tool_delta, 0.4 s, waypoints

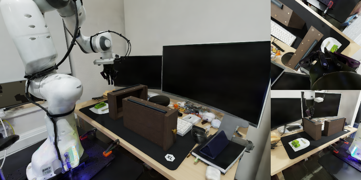R -188 236 965, 3 100 -2, -98 3 20, 19. Camera 488, -1 29 96, 100 3 0

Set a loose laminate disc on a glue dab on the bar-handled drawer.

R526439516497498469501
